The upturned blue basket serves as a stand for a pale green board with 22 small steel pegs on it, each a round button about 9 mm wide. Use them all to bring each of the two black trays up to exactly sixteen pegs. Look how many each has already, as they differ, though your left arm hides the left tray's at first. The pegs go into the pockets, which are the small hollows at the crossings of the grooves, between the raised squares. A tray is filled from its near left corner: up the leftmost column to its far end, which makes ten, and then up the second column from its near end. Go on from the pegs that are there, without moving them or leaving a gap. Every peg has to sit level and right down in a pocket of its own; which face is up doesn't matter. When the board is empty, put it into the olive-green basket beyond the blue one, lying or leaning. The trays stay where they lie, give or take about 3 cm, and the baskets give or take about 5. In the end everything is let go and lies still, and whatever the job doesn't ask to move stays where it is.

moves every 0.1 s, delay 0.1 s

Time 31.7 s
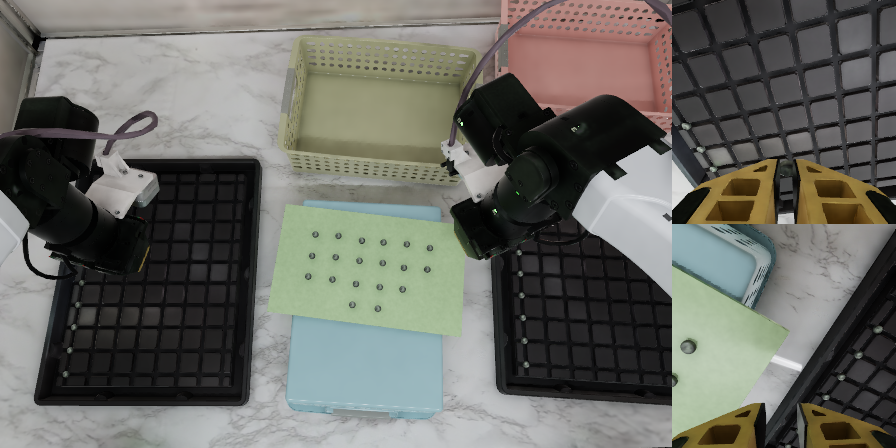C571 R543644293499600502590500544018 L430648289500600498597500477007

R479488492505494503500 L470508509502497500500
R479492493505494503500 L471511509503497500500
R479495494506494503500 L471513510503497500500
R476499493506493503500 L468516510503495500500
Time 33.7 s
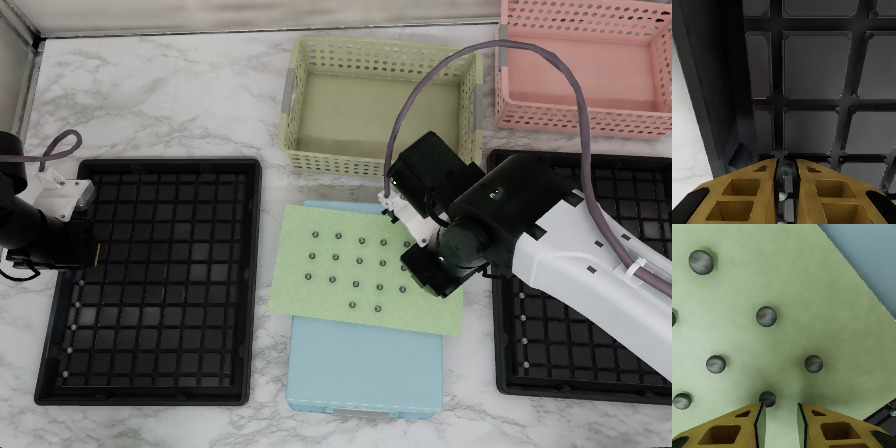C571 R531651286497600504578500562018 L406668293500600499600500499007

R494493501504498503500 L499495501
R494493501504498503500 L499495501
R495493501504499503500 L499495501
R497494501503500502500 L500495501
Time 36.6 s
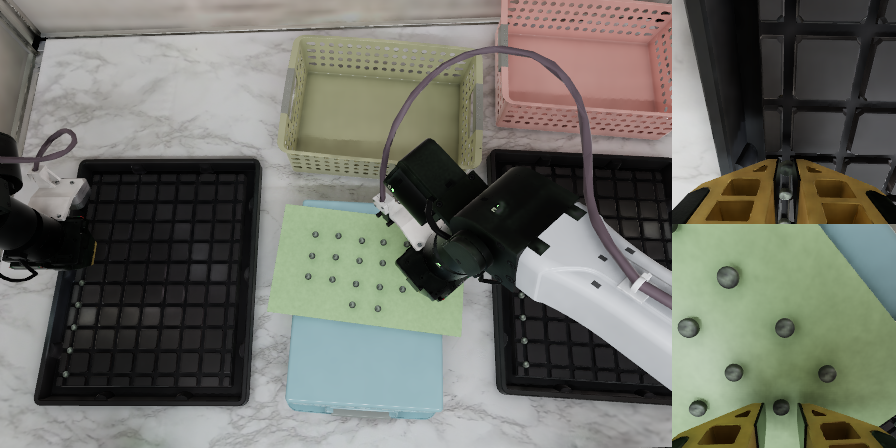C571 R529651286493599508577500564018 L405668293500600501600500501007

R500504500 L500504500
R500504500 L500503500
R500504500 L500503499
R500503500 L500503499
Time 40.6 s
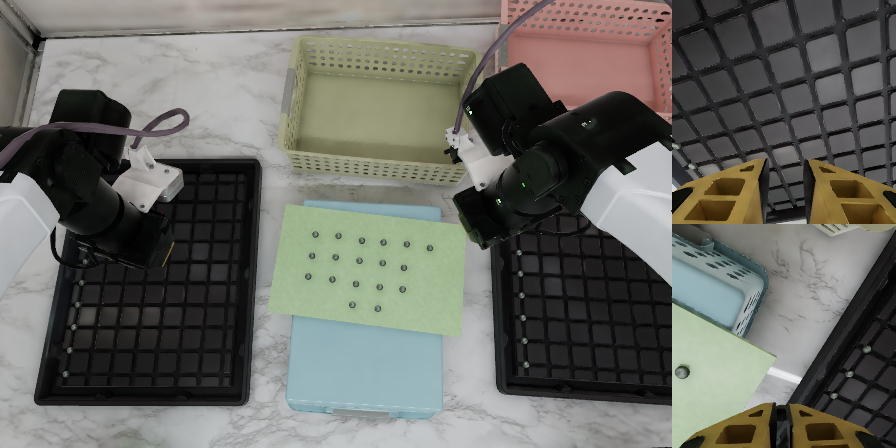C571 R548645300497600508592500539007 L442647290500600498594500466018

R522491515502508501500 L532476491502502500500
R522493517503508501500 L534477490502502499500
R525495519503510501500 L542476490502504499500
R521493516504508501500 L533479491502503499500
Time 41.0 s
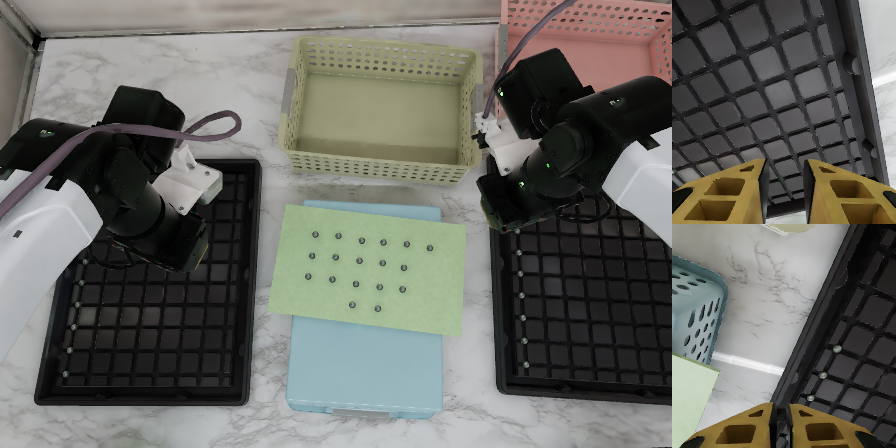C571 R555647304498600506595500531007 L454644289500600499591500459018

R518498517505509501500 L532483491501502500500
R516502518505509501500 L534488491500502500500
R518509520505511501500 L542489491500504500500
R516508516504509501500 L534492492499503500500
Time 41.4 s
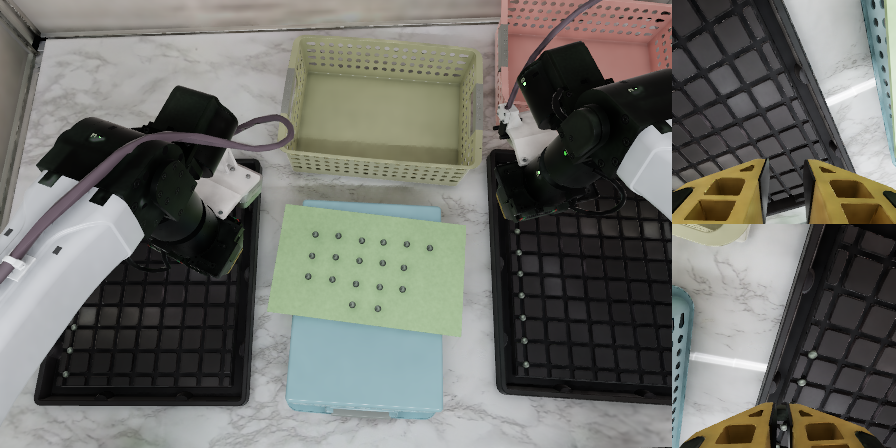C571 R560650307498600506597500522007 L466642288500600501588500452018

R514513512504509501500 L532496492499502500500
R510517509504510500500 L533498492499502501500
R510521509504511500500 L538499493499504500500
R510517509504510500500 L534498493499504500500
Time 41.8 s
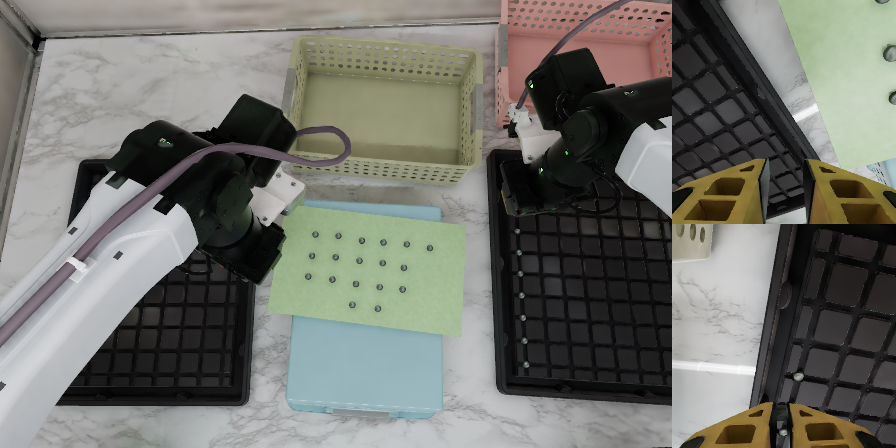C571 R563657309499600506599500514007 L477643287500600501584500446018

R510513510505510500500 L525501494499503500500
R509509510505510500500 L520502495500502500500
R508508509505509500500 L520503496500502500500
R508507507504508499500 L520503497501502499500
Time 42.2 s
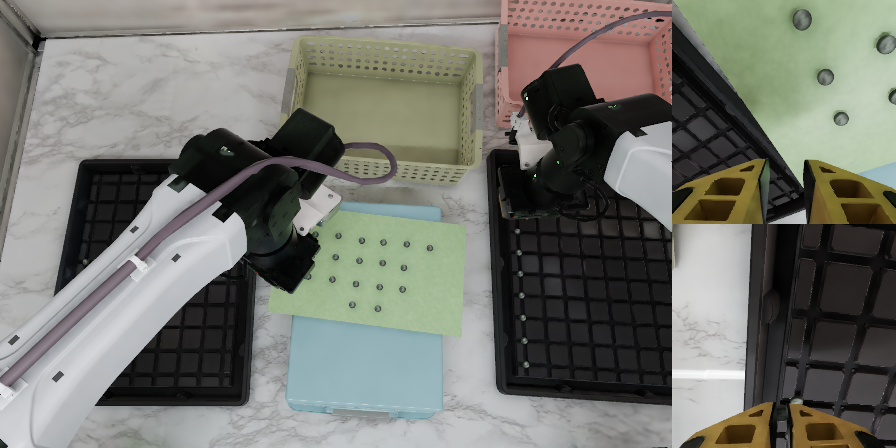C571 R564663310499600506600501506007 L483646285498600498581500441018

R508505506504507499500 L518502500502502498500
R508502506504507499500 L517500502503501498500
R508499505504505499500 L514498502503500498500
R508499505503505499500 L512500501502500498500
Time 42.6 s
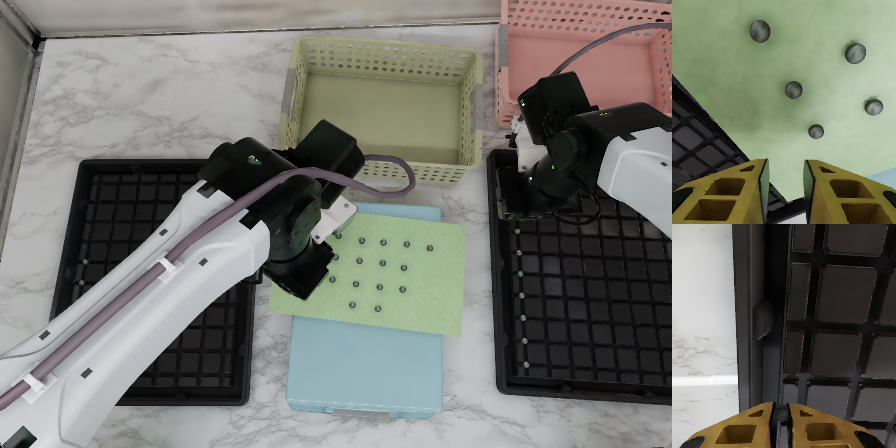C571 R565666311499600507600501501007 L486648284498600498579500439018

R508500504503505498500 L511501502502500498500
R509501504503505498500 L511503501502501498500
R509501503503505498500 L511505500
R509499503503504498500 L510504499
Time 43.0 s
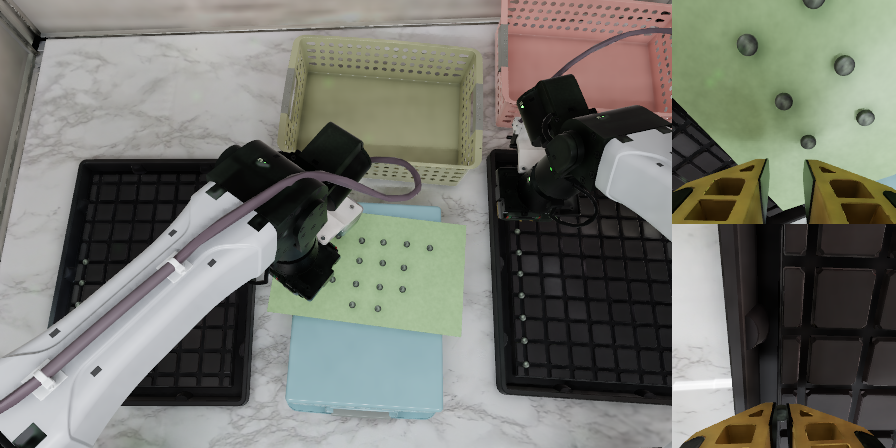C571 R565668311499600507600501498007 L488648284499600499578500438018

R508497504503503499500 L508503498
R508495504503503499500 L506502498
R508495503503502499500 L505502497
R507495502502502499500 L505502497
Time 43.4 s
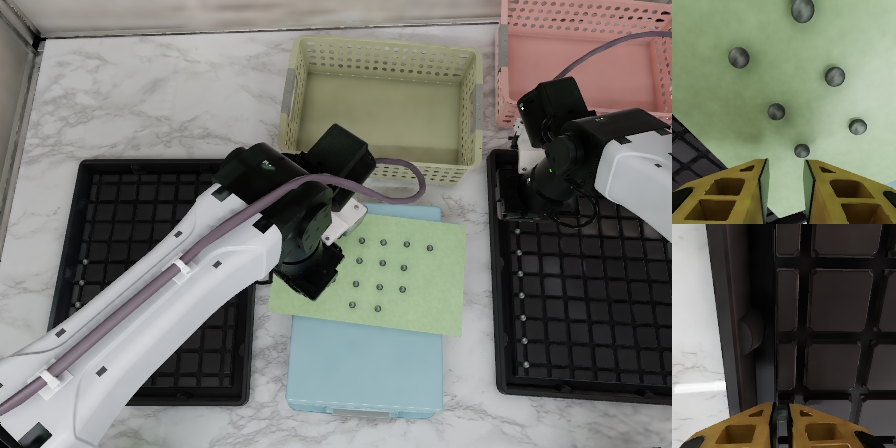C571 R565668311499600508600501497007 L488649284499600500578500438018

R506495502502502498500 L505502497
R505494502502502498500 L504501498
R504494502 L502501499
R503494502
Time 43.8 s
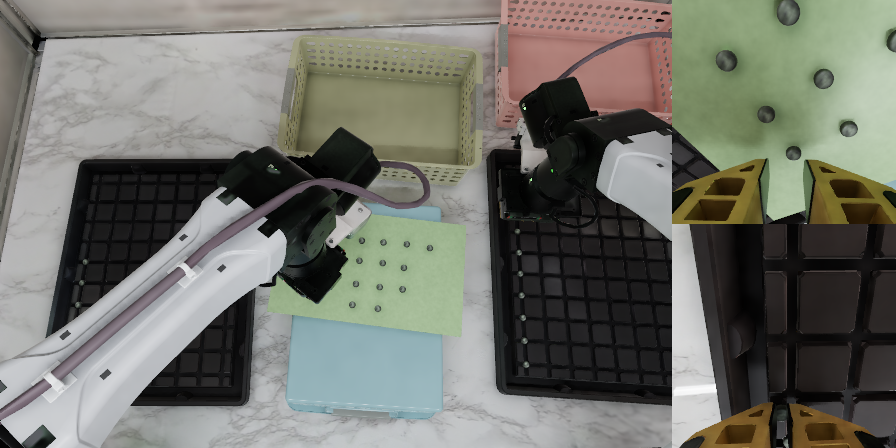C571 R567668311501600508600500495007 L489649284500600500578500437018

R502495501
R500495501
R499495501
R499495501
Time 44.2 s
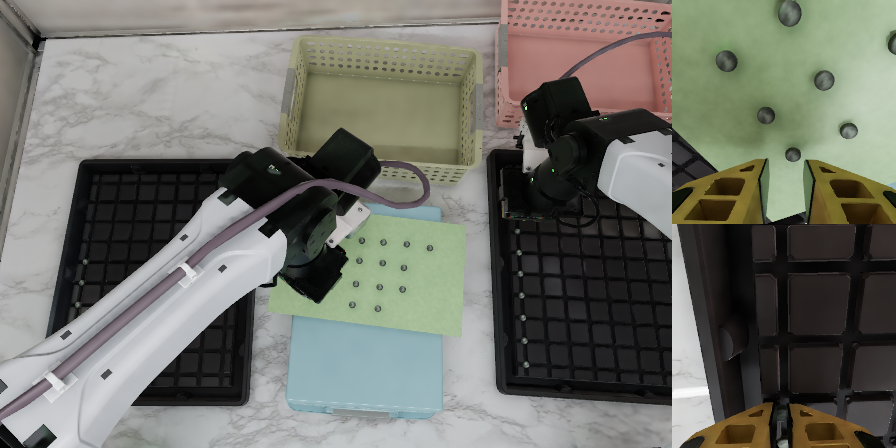C571 R567668312502600508600499495007 L489649284500600500578500438018

R499495501
R499495501
R499496501
R499497501
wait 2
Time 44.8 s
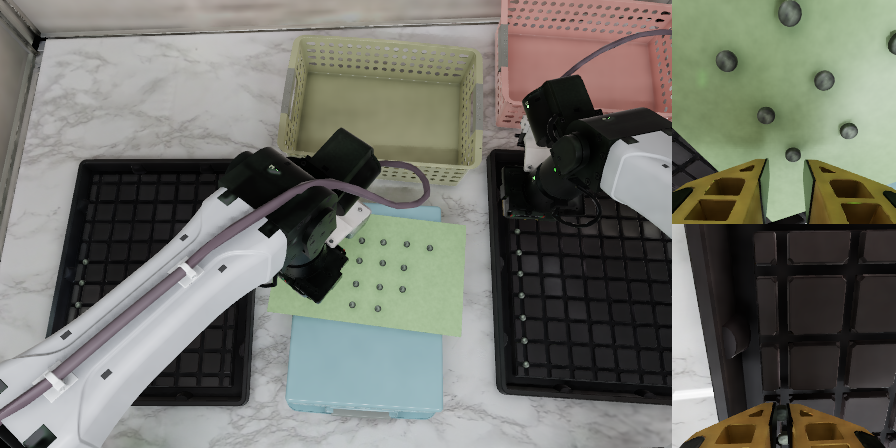C571 R567667312501600509600499494007 L489649284500600500578500438018

hold
L500502499
R500502501 L501503499
R501502501 L502504499
R501503502 L503504500
R501504502 L503504500
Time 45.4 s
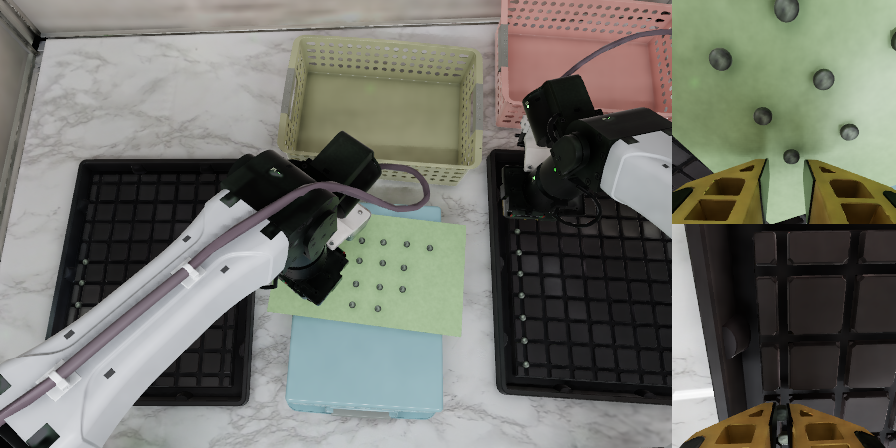C571 R567667312501600509600499494007 L490650283499600500578500437018

R501504502 L502504500
R502505502 L502503500
R502505503 L501503501
R502506503 L501502501
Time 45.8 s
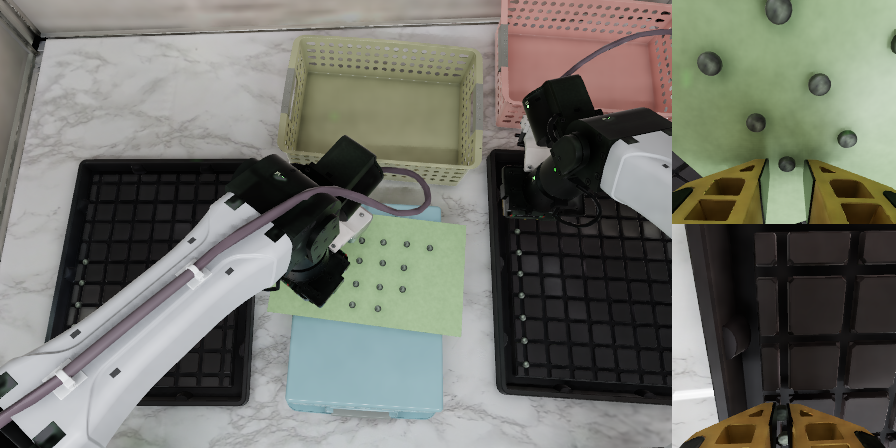C571 R567667312501600510600499494007 L490651283499600500578500437018

R502506502
R501506502
R501506502
R502506501
R502505501
R501505500
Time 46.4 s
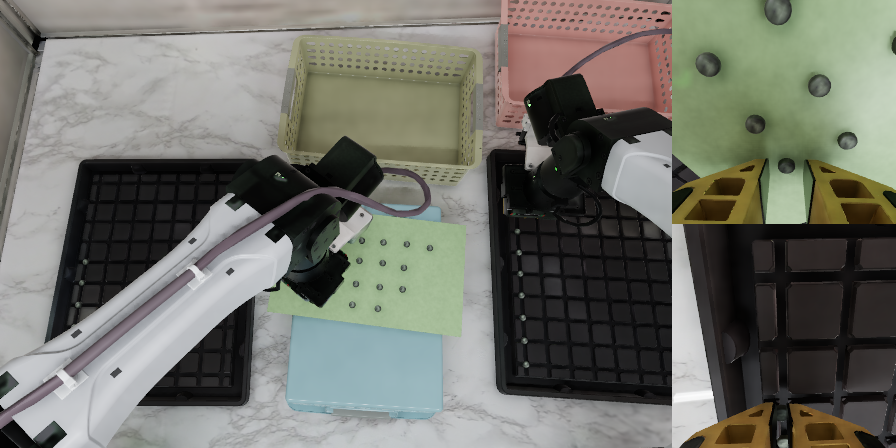C571 R568667313501599511600500494007 L490652283499600500578500438018

R500505499
R499505499
R499505499
R499505499
R499504499
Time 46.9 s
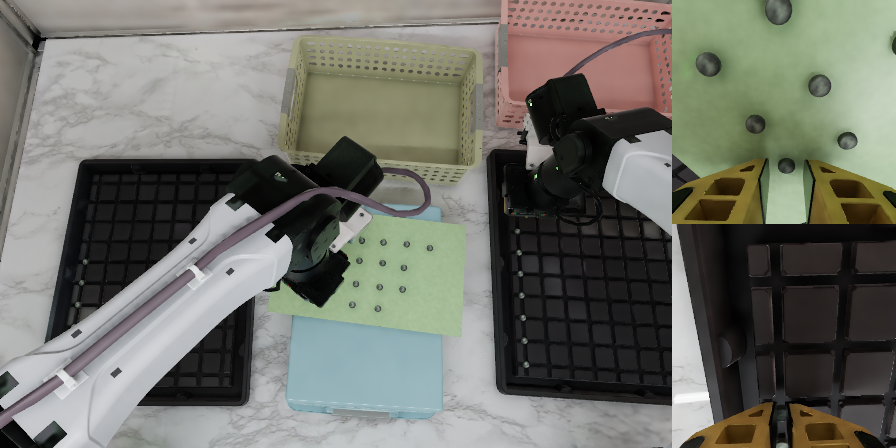C571 R568668313501599510600499494007 L490652283499600500578500438018

R499502499
hold
hold
hold
R499500500500499501514 L500501500500500500495
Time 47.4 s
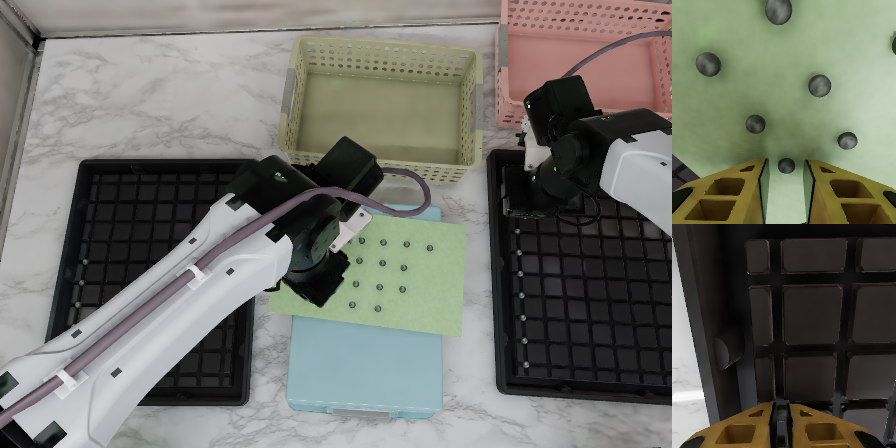C571 R568669313501600509600499494007 L490652283499600500578500438018

R500500500500500501511 L500501500500500500495
R500500500500500501506 L500501500500500500493
L499500500500500500494
L499500500500500500495
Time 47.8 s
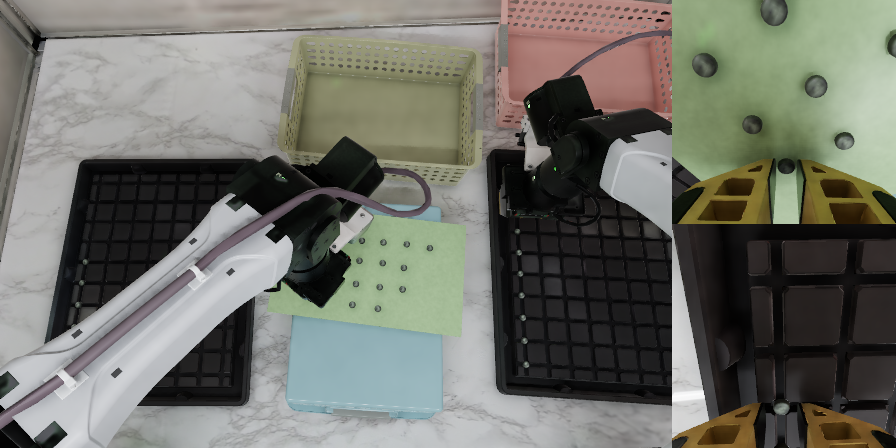C571 R568669313501600510600499495018 L490652283500600500578500438008

L499500500500500500495
L499500500500500500495
L499500500500500500495
L499500500500500500506
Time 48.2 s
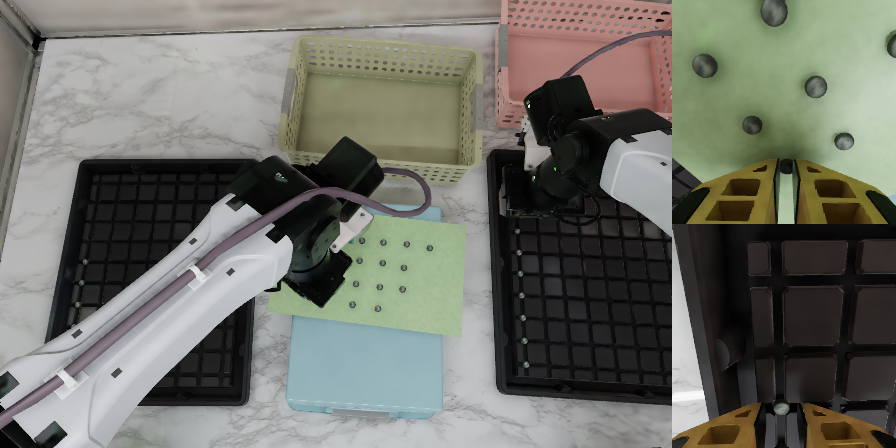C571 R568669313501600510600499495018 L490652283500600500578500438007

hold
hold
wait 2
R499491499501497500500 L499496500
R499482499501494500500 L499491500
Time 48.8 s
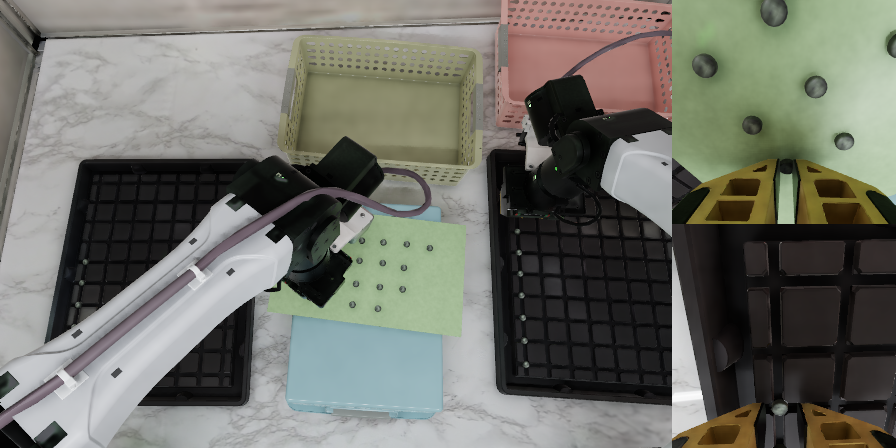C571 R568669313501600510600499495018 L490652283500600500578500438007

R497465498501490500500 L490478502500498500500
R495449498503486501500 L483465505501495500500
R491441497504486501500 L469463507501493500500
R487440494505486501500 L458463509501491500500
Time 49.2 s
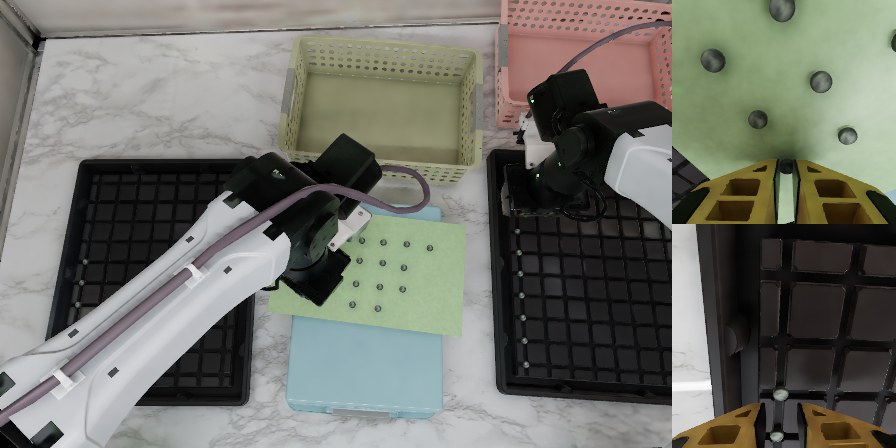C571 R568662313500600510600499505018 L488649284500600499580500440007

R485445490503487501500 L450466508501490500500
R487461489501490501500 L462468502502494499500
R483466486501490501500 L462473500502497499500
R480467482501490501500 L459478498501497500500
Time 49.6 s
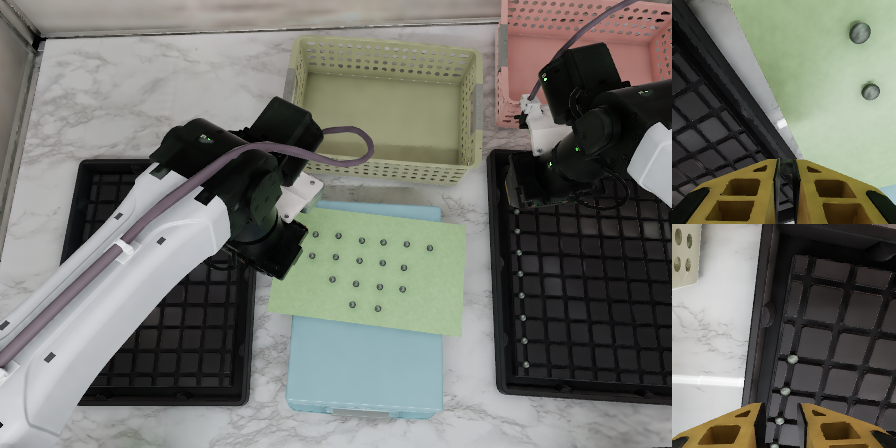C571 R565653312499599511599500515018 L476646289500600500587500450007

R475463481503489501500 L452480500500496500500
R479465486504491502500 L462480500501497500500
R478467486504492502500 L463480500501498500500
R477470485504492502500 L462482499501498500500
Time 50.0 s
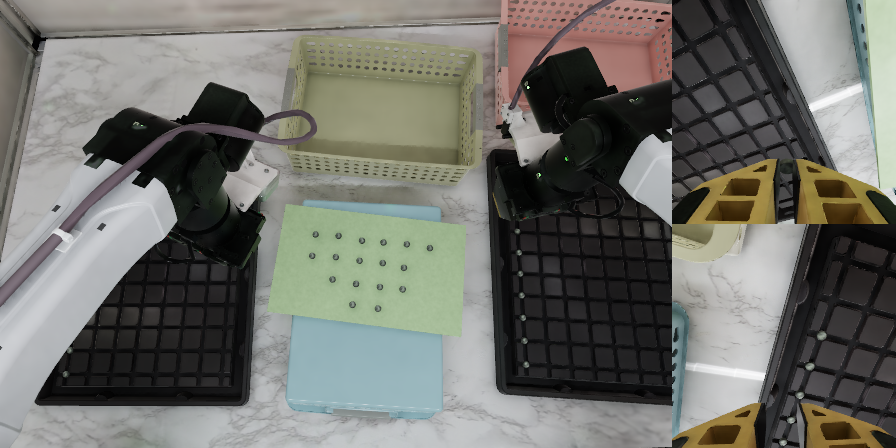C571 R559649307497599511597500524018 L465645291500600499591500457007

R472471482504490501500 L454484500501496500500
R478473485504492501500 L462483499502497500500
R479475484504492502500 L464483500503498499500
R479477482504492502500 L465485502503498499500
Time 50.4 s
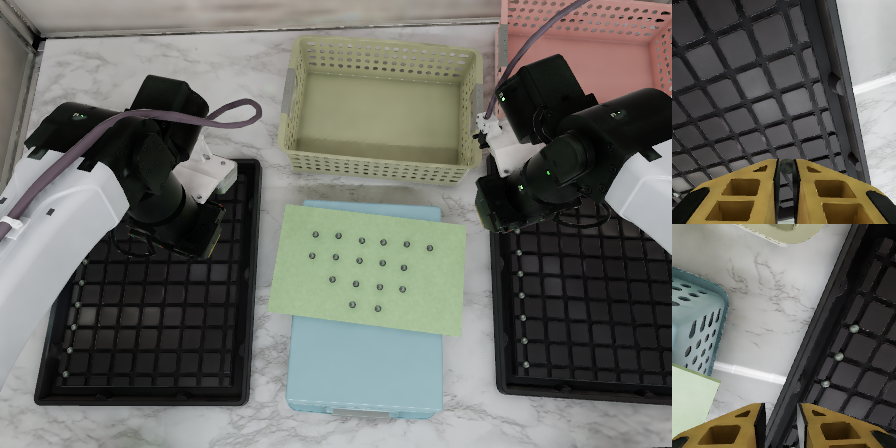C571 R551646303496599511595501532018 L453646293500600497593499464007

R474478479504491501500 L458487505504496499500
R479482480503492501500 L466486504504497499500
R480486479502493501500 L468489506505498500500
R482488479501493500500 L467492508505498500500
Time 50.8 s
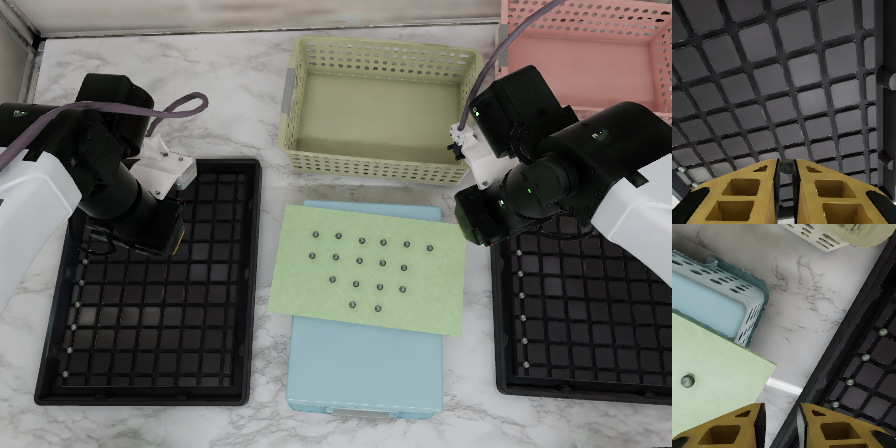C571 R544643299493599513591501541018 L441647294500600496596499472007

R477488477502492501500 L460495511505497500500
R481487481502493501500 L467494509505497500500
R481488480503494501500 L469499510504498500500
R480489481503494501500 L468505510503498500500
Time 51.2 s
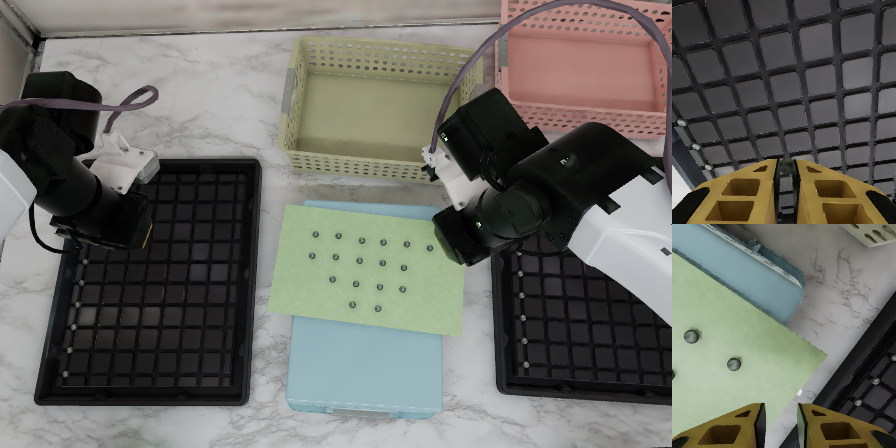C571 R537644294492599512587501549018 L431648296500600499598499479007

R476490479503492501500 L462510512502496500500
R481489483503494502500 L468508509502497500500
R482491485504495502500 L471510510502497500500
R481494485504495502500 L471512510503497501500
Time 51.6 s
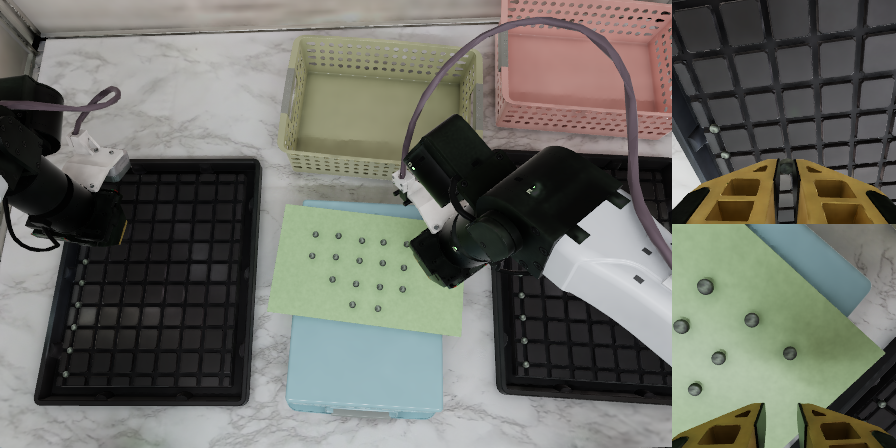C571 R531645288492599510582501557018 L420653298501600498599499486007

R477495485505494503500 L468515511502496501500
R479493488505495503500 L471512509502497501500
R484495492505496503500 L476510508503497501500
R487496495505497503500 L481508508503498501500
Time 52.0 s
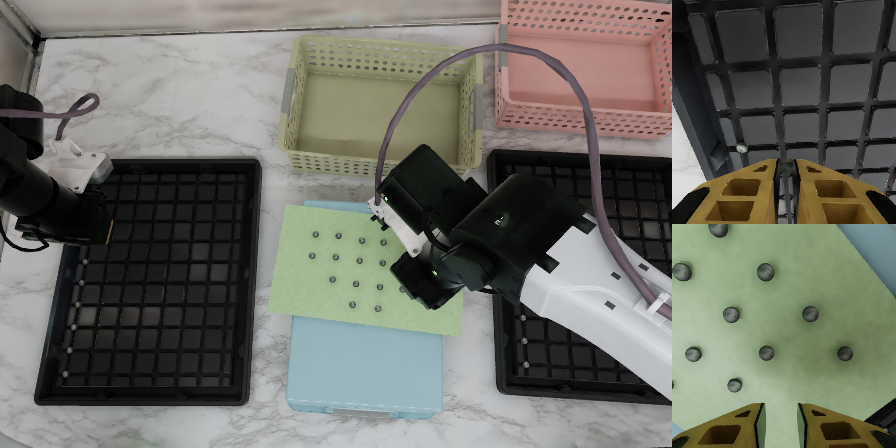C571 R525647283491599510577501564018 L413660299501600498600499493007

R488498495505496503500 L483508506503498501500
R488497495505496503500 L484508505502498501500
R489495497505496503500 L486506504502498501500
R490493498505496503500 L487503505502498501500
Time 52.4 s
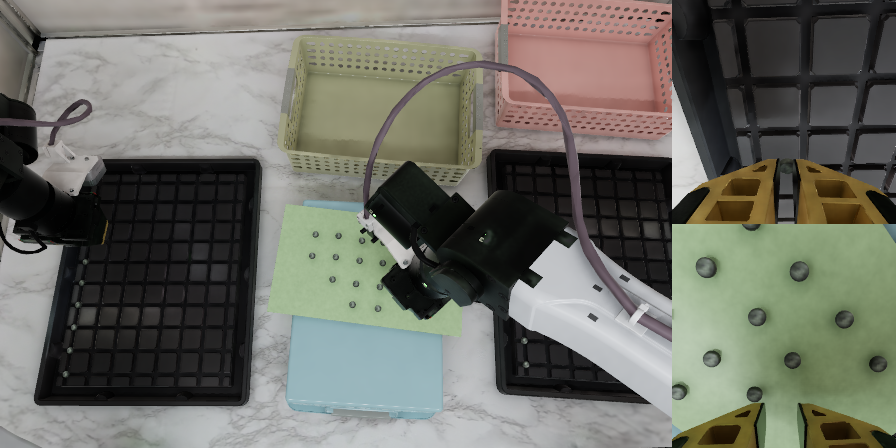C571 R523650281490599510575501566018 L409664300501600498600499496007

R493492500505497503500 L490500504
R494493499504497503500 L491500503
R494494499504497503500 L492501502502499501500
R494494498504496503500 L491503502501498501500
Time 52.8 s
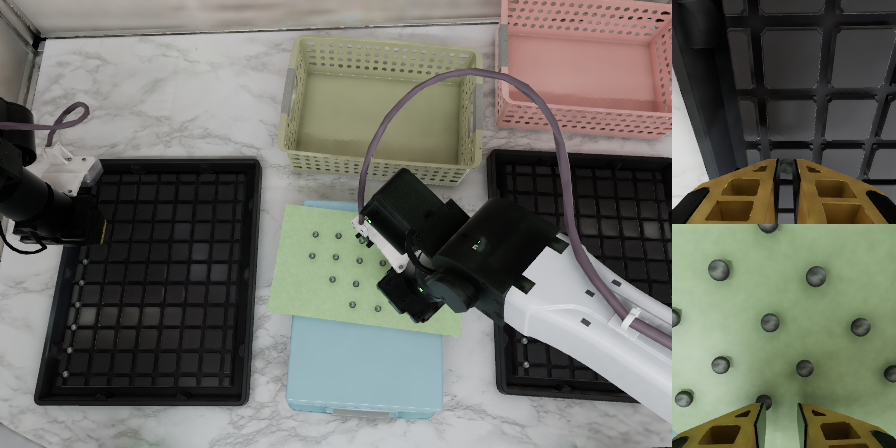C571 R522651281490599511574500568018 L408666301500600499600500497007

R493494498504496503500 L491503501
R493494498504497503500 L492500502
R494494498504497502500 L493497502
R494493498503498502500 L493495502
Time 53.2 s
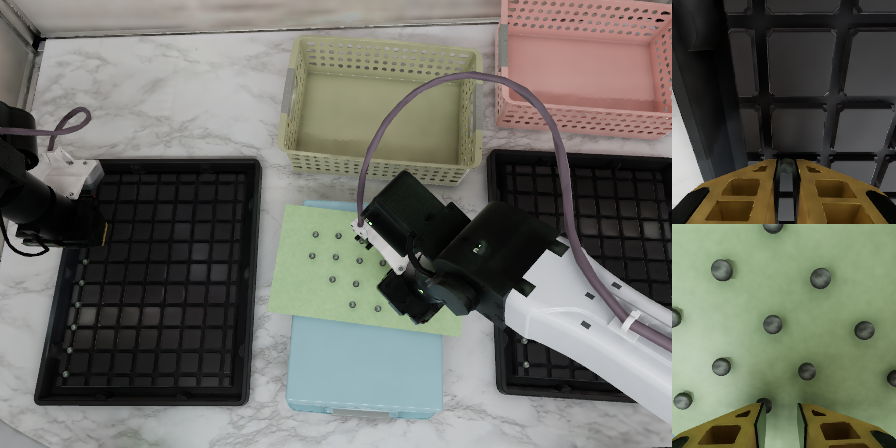C571 R522651281489599511573500569018 L407668301501600499600499498007

R494493498503498502500 L494495502
R495493498503498502500 L494495501
R495493498503498502500 L494495501
R496494498503499501500 L494495501
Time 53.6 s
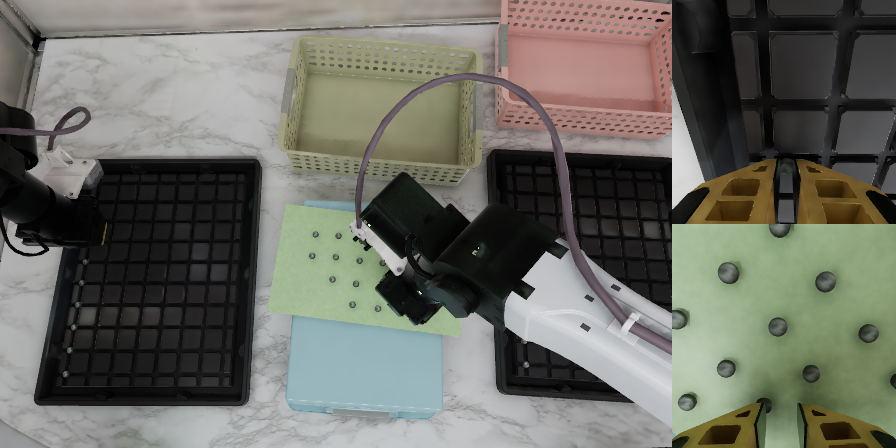C571 R521651280488599512572500570018 L407668301501600499600499499007

R499494500 L496495501
R500495501 L498495502
R501495502 L499495502
R501496502 L499495502
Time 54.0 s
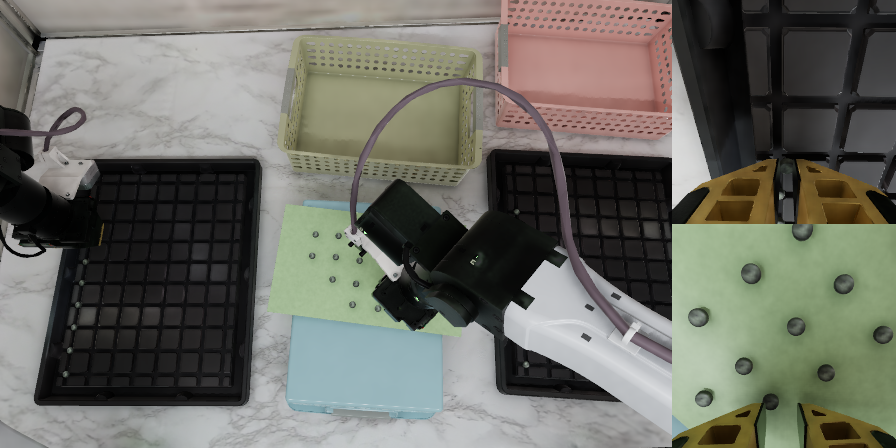C571 R520650279487598513571500571018 L406668301500600499600500499007

R501498502 L499495502
R501499502 L499496502
R501500502 L500496501
R501500502 L500498499
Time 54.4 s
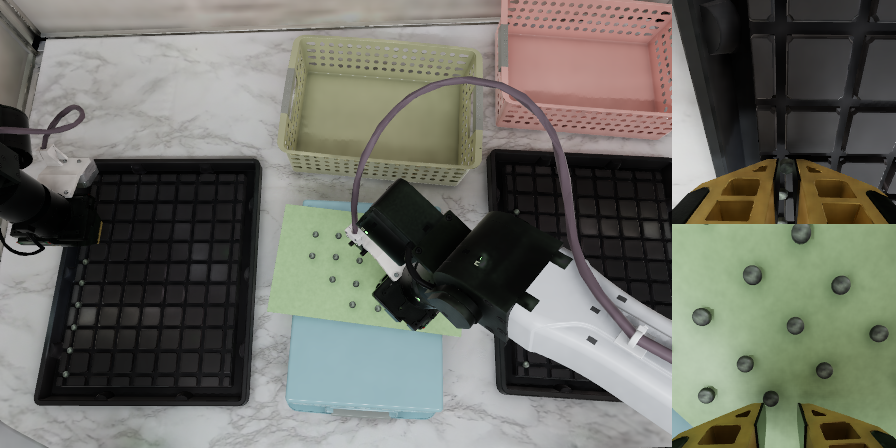C571 R520650279486598513571500571018 L406667302500600500600500499007

L501498498
L501499498
L501499498
L501499498
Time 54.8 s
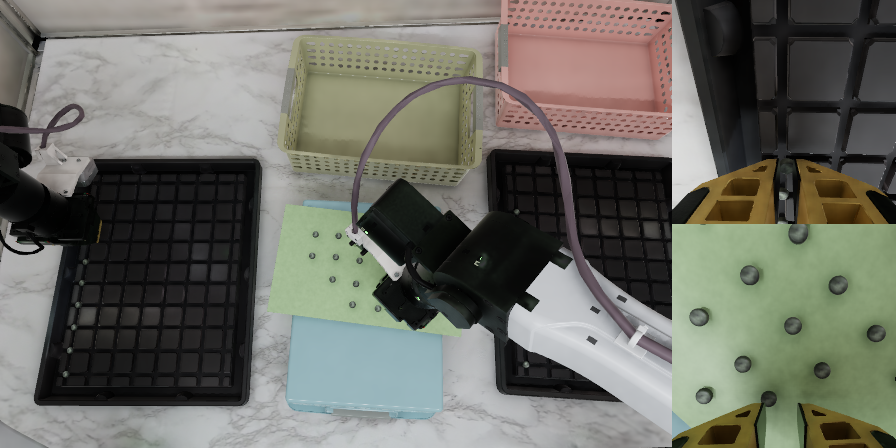C571 R520650280487598514571500571018 L406667301500600500600500499007

L501499499
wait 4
R500496501
R500493503
R502490508
R503488512499501500500
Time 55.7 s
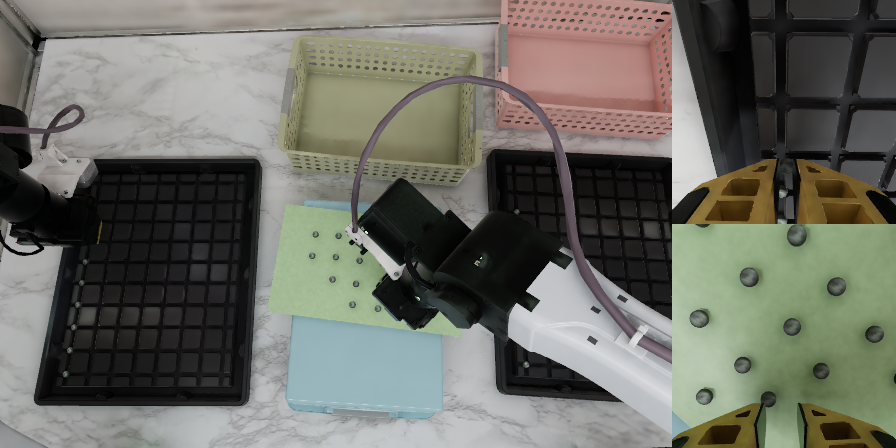C571 R519648281486598515571500570018 L406667301500600499600500499007

R504492510
R505499509497500499500
R505506506496499497500
R505508506496498497500
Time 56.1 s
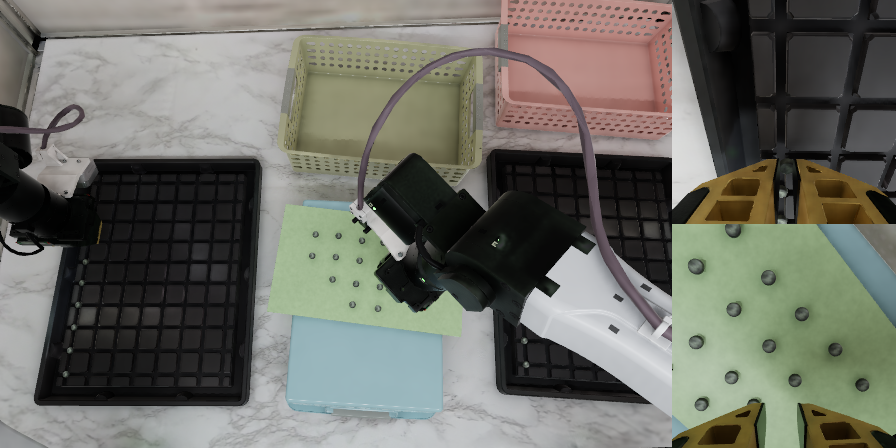C571 R521644285484597517574500567018 L406667301500600499600500499007

R503509504496498497500
R501511503496497497500
R500513503496498498500
R500515504496498498500
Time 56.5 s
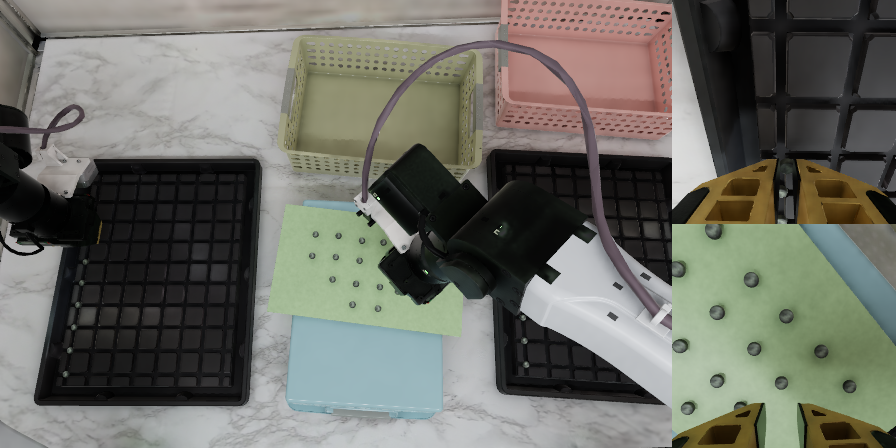C571 R521645286485597517574500567018 L406667301500600499600500499007

R499514503496498498500
R497514502497498499500
R496512501497497499500
R496510501498497499500
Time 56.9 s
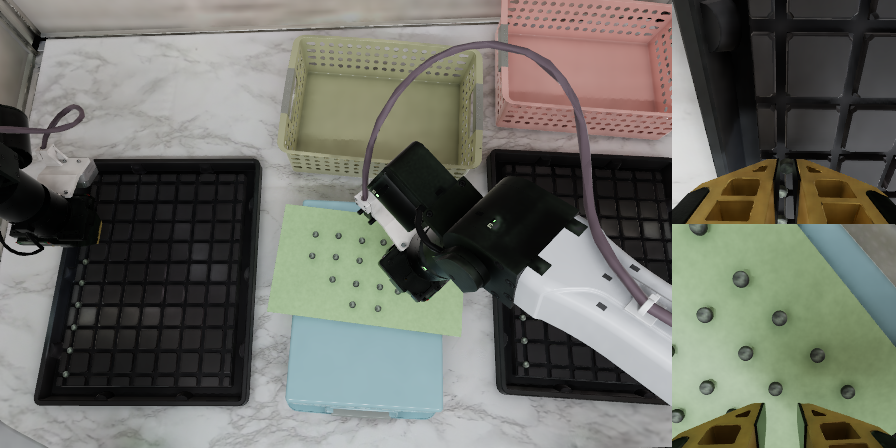C571 R522647287486598516575499566018 L406667301500600499600500499007

R497510501498497499500
R497510501498497499500
R497510501498497499500
R497510501498497499500
R497509500498498499500
R498505500
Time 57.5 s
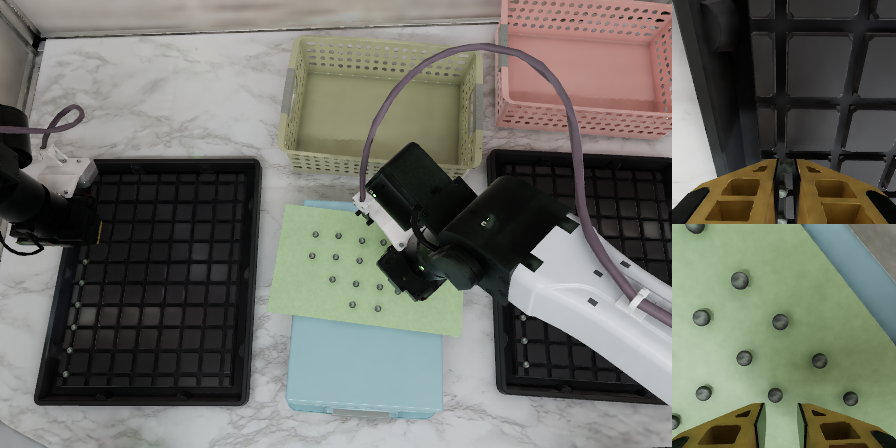C571 R521649287488598515574499567018 L406667301500600499600500499007

R498501500
hold
hold
R499501499 L499500500
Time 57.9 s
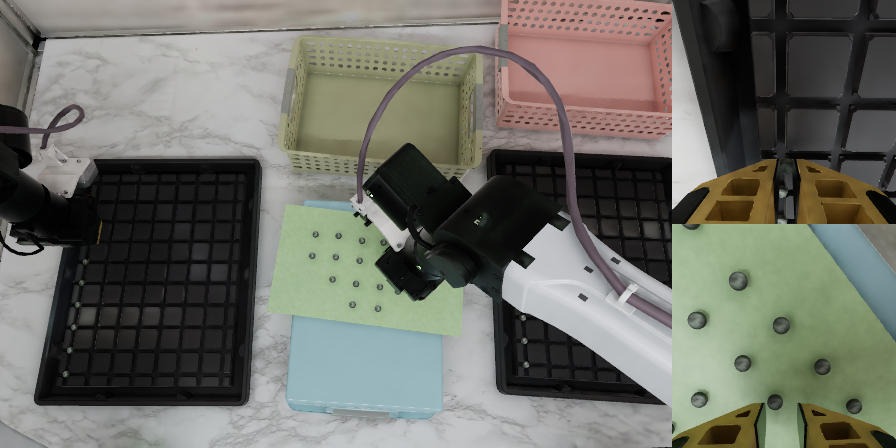C571 R521649287488598515573499568018 L406667301500600499600500499007

R498503499 L499501499
R498504499 L499502499
R499506498 L499503499
R500507498 L498504499
R501508497 L498505499
